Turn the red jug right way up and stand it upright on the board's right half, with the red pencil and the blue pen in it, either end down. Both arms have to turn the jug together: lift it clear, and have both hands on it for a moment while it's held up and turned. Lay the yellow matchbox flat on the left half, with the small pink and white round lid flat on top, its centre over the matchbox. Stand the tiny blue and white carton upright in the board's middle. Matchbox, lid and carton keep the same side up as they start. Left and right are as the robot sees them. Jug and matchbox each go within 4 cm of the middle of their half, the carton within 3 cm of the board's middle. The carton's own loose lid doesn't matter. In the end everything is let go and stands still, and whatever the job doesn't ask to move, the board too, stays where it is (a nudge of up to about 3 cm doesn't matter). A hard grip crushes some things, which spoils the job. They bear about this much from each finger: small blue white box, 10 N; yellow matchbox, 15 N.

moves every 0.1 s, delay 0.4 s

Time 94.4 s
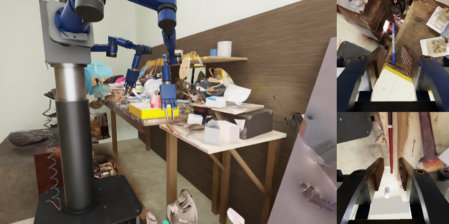C510 R504558515509595470596500527025 L426533619468592524561501580029

R500505501
R499511502500499500500
R498513503
R498513503
R498513502
R498512501500499501500
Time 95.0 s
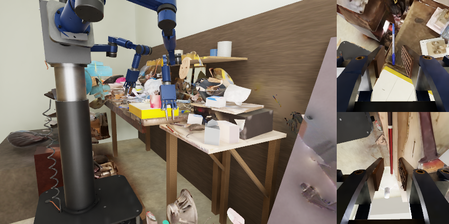C510 R504559515509595470596500527025 L426533619468592524560501580029

R499508500
R500507500
R500508500
R500507500
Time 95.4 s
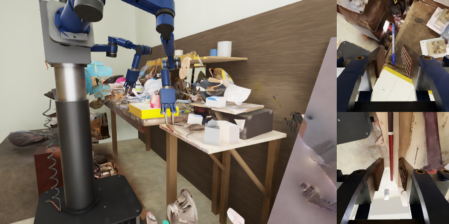C510 R504564516509595470596500528025 L426533619468592524560501580029

R500506500
R500506500
R499504500
R500502500500500500488
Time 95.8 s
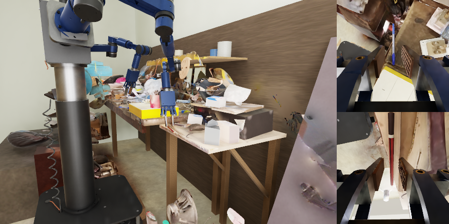C510 R504568516509595470596500529025 L426533619468592524560501580029

R500502500500500500488
R500501500500500500479
R498501500500499500487
R499500500500499500495
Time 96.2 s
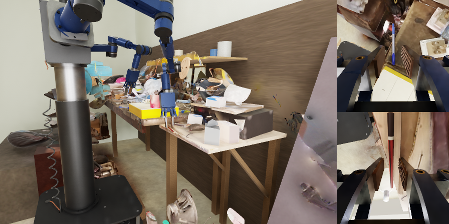C510 R504569516509595470596500529023 L426533619468592524560501580029

R498499501500499500495
R500497500500500500495
R500495500
R500492500
